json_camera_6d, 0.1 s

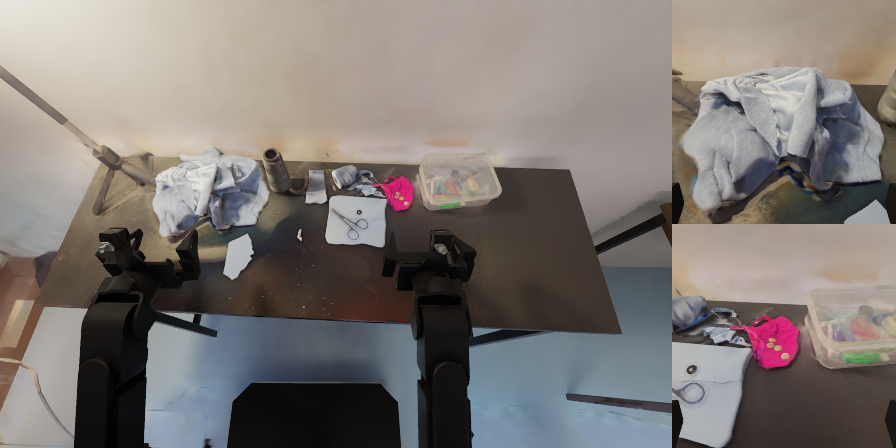R 154 26 564, 4 -70 72, 100 0 -5, 99. L -307 21 566, 2 -71 71, 100 1 -2, 99. Camera 659, -2 -43 -90
{"right": {"position": [0.154, 0.026, 0.564], "rotation": [-0.040, -0.717, -0.696, 0.999, -0.004, -0.054], "gripper": 0.099}, "left": {"position": [-0.307, 0.021, 0.566], "rotation": [-0.008, -0.707, -0.708, 1.000, 0.011, -0.021], "gripper": 0.099}}

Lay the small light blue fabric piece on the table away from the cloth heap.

{"right": {"position": [0.154, 0.026, 0.564], "rotation": [-0.040, -0.717, -0.696, 0.999, -0.004, -0.054], "gripper": 0.099}, "left": {"position": [-0.298, 0.027, 0.573], "rotation": [0.002, -0.741, -0.671, 0.999, 0.030, -0.030], "gripper": 0.080}}
